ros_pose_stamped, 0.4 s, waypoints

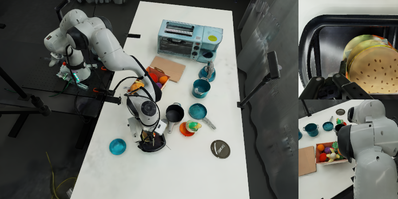R 563 -402 42, 0 6 -100, -43 90 5, 72. Camera 623 -842 1112, -8 54 -84, 99 15 1
pose: {position: {x: 0.5631, y: -0.4018, z: 0.0421}, orientation: {x: -0.220, y: 0.975, z: 0.027, w: 0.005}}
gripper: {position: 0.0724}

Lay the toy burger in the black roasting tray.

pose: {position: {x: 0.5723, y: -0.4111, z: 0.0325}, orientation: {x: -0.211, y: 0.977, z: 0.004, w: 0.000}}
gripper: {position: 0.0325}
